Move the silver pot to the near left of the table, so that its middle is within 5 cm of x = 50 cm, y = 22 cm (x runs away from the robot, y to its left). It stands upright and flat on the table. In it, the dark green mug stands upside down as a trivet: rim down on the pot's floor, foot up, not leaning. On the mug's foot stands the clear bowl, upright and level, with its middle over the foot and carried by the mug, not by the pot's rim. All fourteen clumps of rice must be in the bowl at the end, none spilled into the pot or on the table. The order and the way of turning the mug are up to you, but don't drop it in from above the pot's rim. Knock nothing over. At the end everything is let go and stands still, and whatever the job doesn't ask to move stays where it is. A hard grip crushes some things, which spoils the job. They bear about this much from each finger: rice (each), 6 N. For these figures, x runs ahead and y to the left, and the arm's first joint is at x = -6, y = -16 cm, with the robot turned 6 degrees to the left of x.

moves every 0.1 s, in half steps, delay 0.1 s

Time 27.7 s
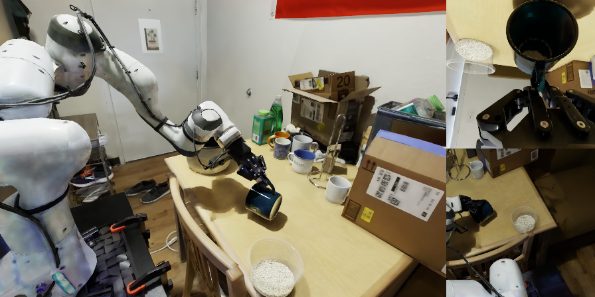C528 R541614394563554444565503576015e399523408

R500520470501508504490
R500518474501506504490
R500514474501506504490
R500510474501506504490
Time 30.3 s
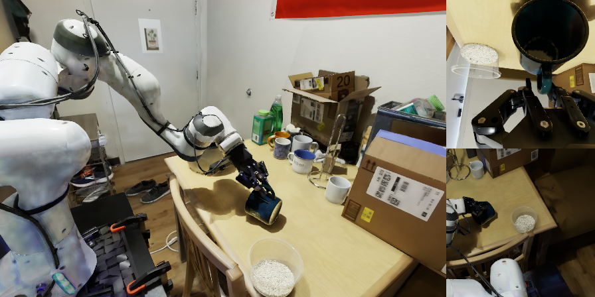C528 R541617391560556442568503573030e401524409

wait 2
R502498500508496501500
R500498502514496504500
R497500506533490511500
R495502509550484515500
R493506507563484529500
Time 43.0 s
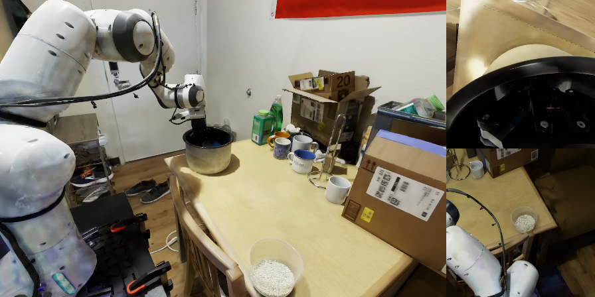C528 R477632489509599494563499577014e434508396

R500528502
R502520500
R504510503
R503500505
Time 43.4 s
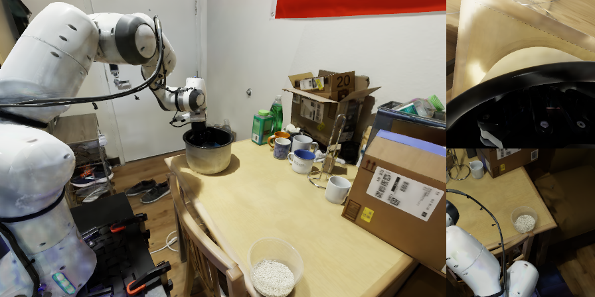C528 R477636488507600494564500577014e434509397

R503494506
R503492505
R501492504
R501494504
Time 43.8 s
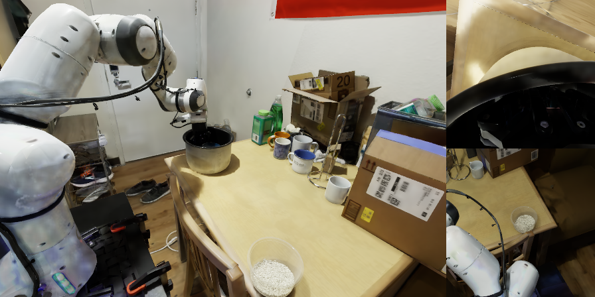C528 R477636489507600494564500577014e435509397

R500494502
R500494502
R500494500
R498496498
R498496498
R498496498
R498496498
R498496498500500500514
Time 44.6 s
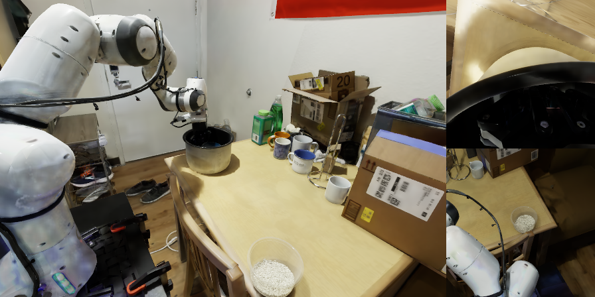C528 R478636489507600495564500577014e435510397

R499498496500500500514
R499498496500500500514
R497498495498500500506
R497502494
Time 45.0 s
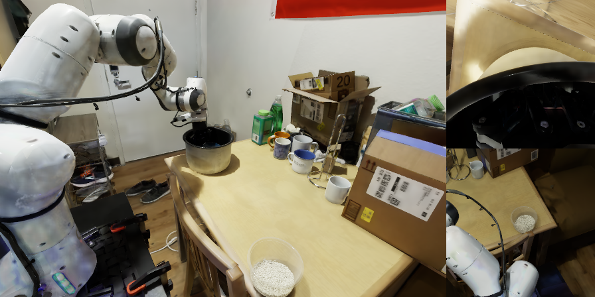C528 R478635490507600495563499577028e434509397

R497502494
R499502496
R499502496
R501502496
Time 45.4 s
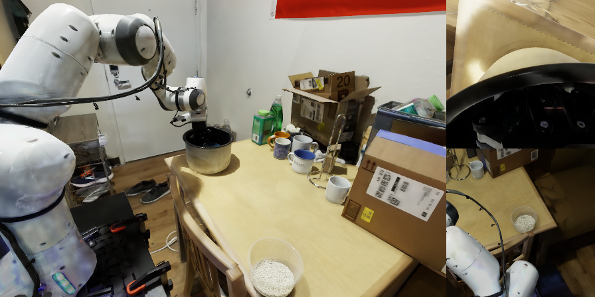C528 R478635489507600494563500577027e434509397

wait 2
R498486498
R498468498
R496422497
R496380499
R494344499
R492324499
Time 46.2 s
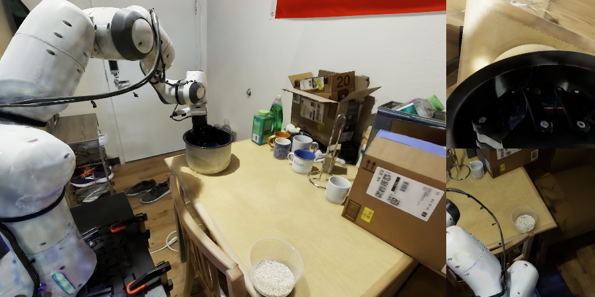C528 R478622490507600494564500577027e433504393

R522346473503500505500
R554376449505498507500
R590424422507500509508
R611460403509500511508
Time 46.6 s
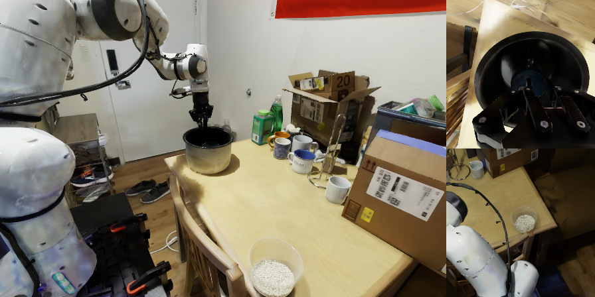C528 R483599485506600495564499577028e432494385

R602482405509500511509
R586488417509498509500
R556492447507498507500
R535492469507498505500
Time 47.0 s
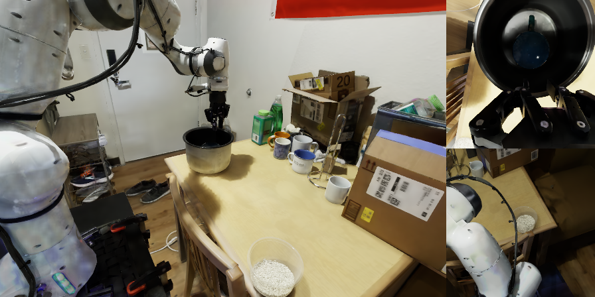C528 R499596471501600497564502577037e436490378

R514496490508498503500
R502500498506498501500
hold
R499500504
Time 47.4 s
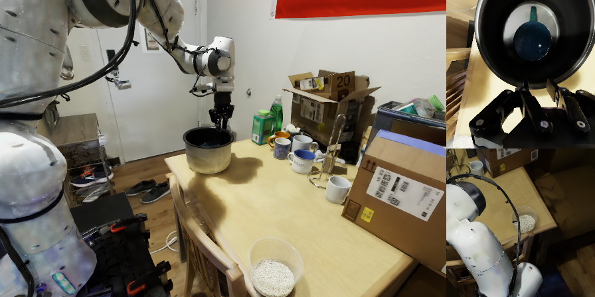C528 R501596469500600498563502577037e437489377

R501500506
R501500506
R501500506
hold
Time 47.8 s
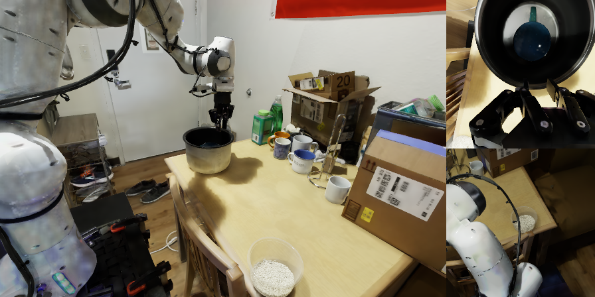C528 R501596469500600499563501578037e437489376

hold
hold
hold
hold
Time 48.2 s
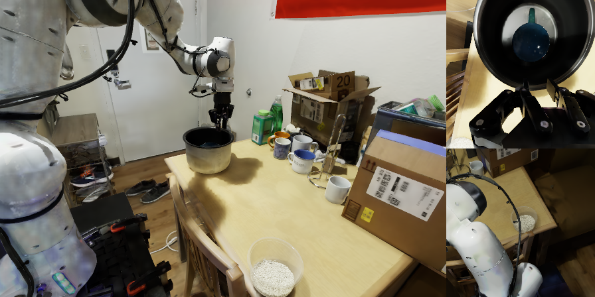C528 R501596469500600500563500578037e437489376

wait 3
R504502482
R509506465500498500500
R519510420500494500500
R527514379502490500500
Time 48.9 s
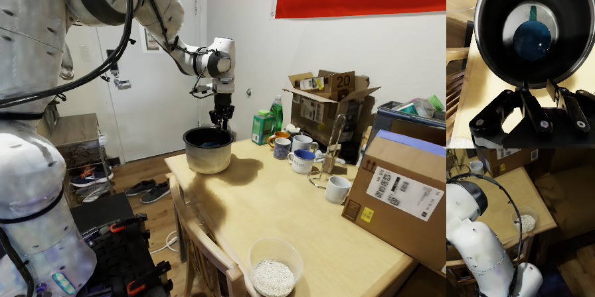C528 R503597464500600500562500579037e437487372

R532516345502486498500
R533516325502484498500
R528516316502484498500
R524514316502484498500
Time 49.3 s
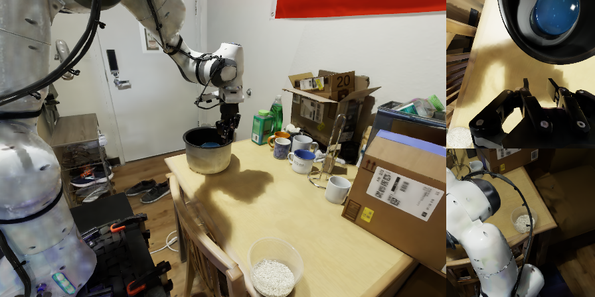C528 R510601439500600501555499583037e436481363

R521514319502482498500
R521514321504482499500
R523514325504482499500
R525516326504482499500
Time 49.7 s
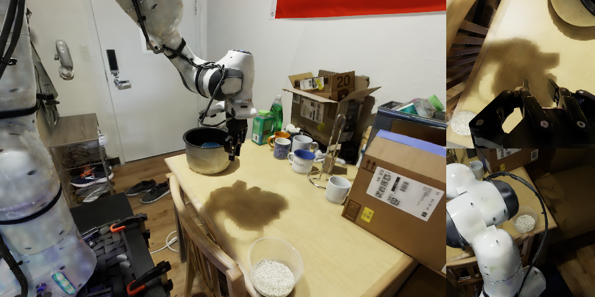C528 R516604412500600502548498588037e433477352

R526516328504482499500
R528516330502482498500
R530516333503482496500
R531514335503482496500
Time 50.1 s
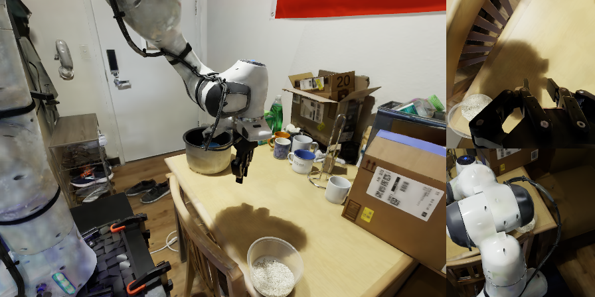C528 R520607388501600503541497591037e432475345

R533514335504482499500
R535516335504482499500
R539516336502482498500
R541518336503482496500
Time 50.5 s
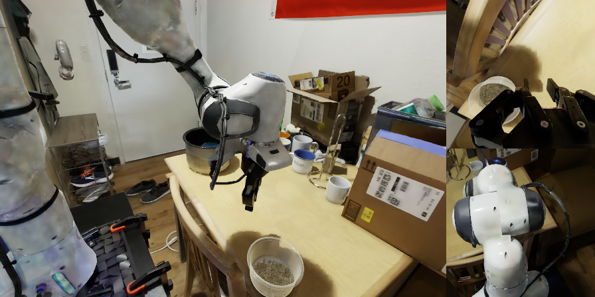C528 R525610362501600505533495594037e432474339

R541518338502482498500
R545522341500482498500
R544524359500484498500
R546522377498486498500
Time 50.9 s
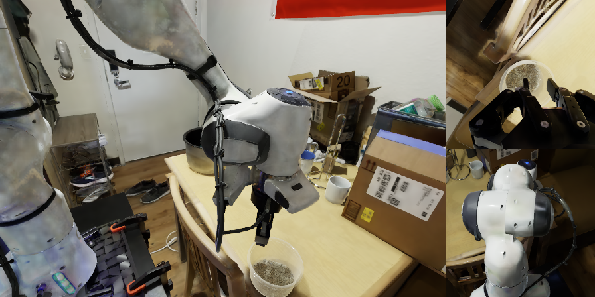C528 R528613337502600508525492596037e435475335

R543518411498490500500
R539516437496492499500
R533512466496494501500
R527508484
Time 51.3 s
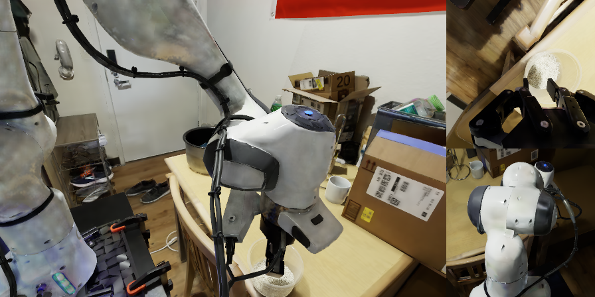C528 R531614326502600508521492597037e438476334

R523504491
R521502493
R521502493
R519502493
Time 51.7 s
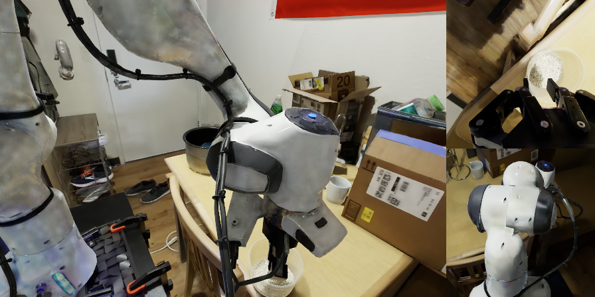C528 R532615326502600508520492598037e440476334

R515502494
R509504495
R502502498
hold
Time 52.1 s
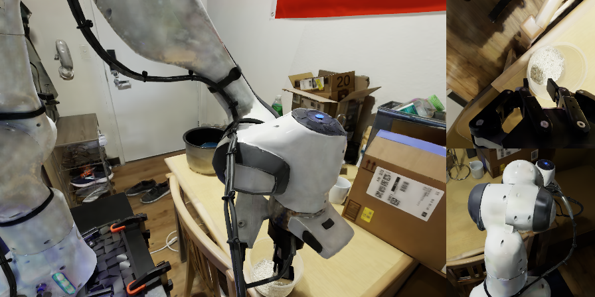C528 R534615325502600506520493598037e441477335

hold
R497496504
R498498502
hold
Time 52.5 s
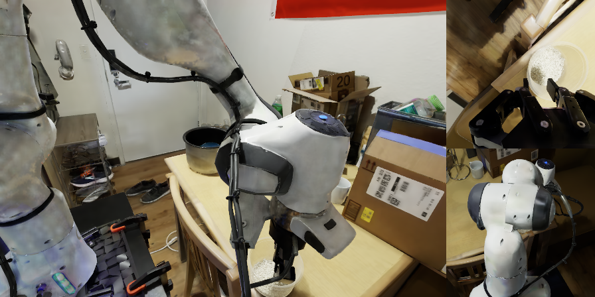C528 R534615325501600506520494598037e442477335

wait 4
R498510498
R499524496
R497550492
R500574488
R502586488
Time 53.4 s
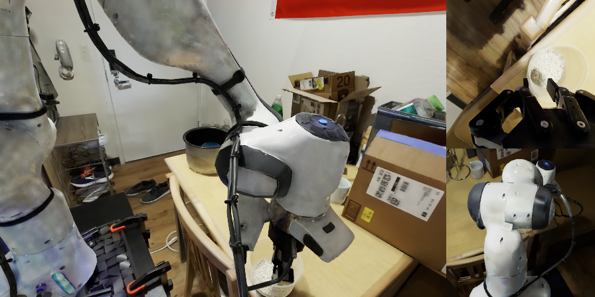C528 R533620325500600508520492598037e445479336

R506592489
R507582493
R511568495
R513550494
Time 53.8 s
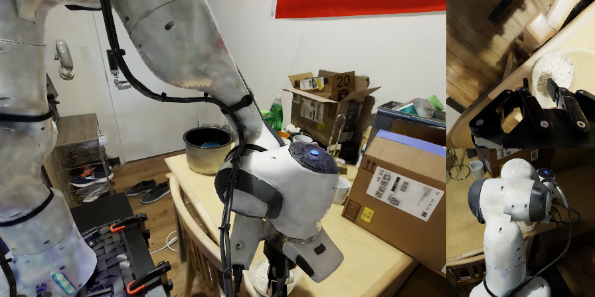C528 R532630325499600507520493598037e451482338

R515536494
R515524492
R515516492
R513510494
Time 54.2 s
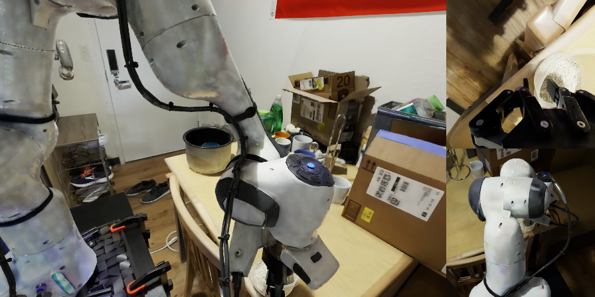C528 R533634325499600507520493598037e454485339

R513508494
R513508494501502494463
R511508493501502494463
R507510493501500496465
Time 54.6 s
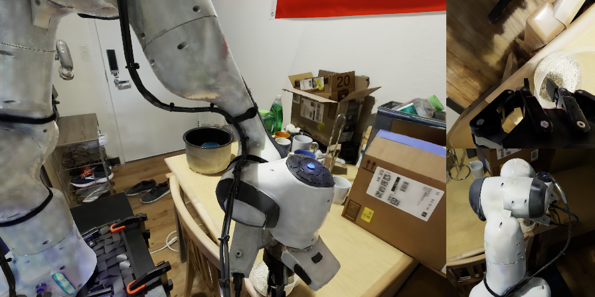C528 R534634324501600507520493598025e455485339

R505508495498500498475
R502504498498500500485
R502504500498500500489
R500504500500500500489
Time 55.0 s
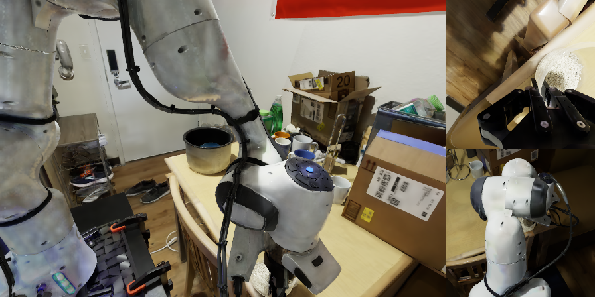C528 R534634324502600507520493598012e455485338

R500504500500500500489
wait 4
R500490500
R500478500
R500458500
R498438500
R496432499
R492430503
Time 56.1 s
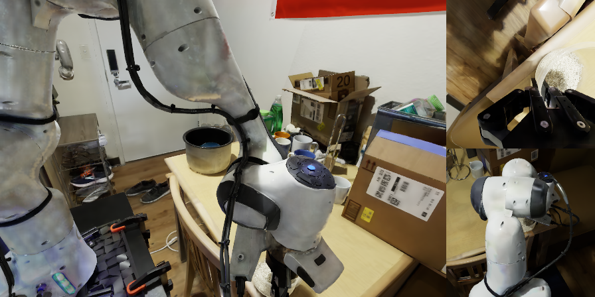C528 R536631323503600506519493598012e454484338

R487440506
R483452508
R481462507
R479468507
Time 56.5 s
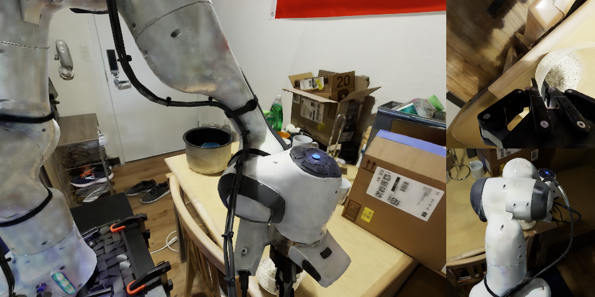C528 R537628323504600507519493598012e452483337

R479470507
R479470505
R483470506
R485476504
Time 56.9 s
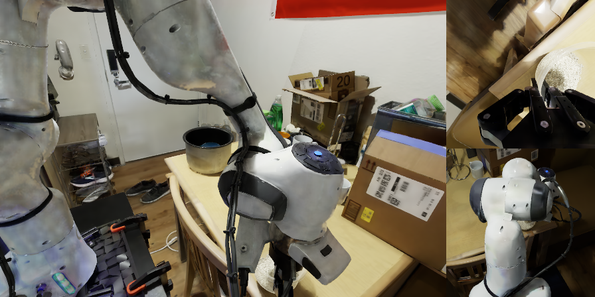C528 R536626323502600507520493598012e450482337

R490486503
R494496501
hold
R502506500
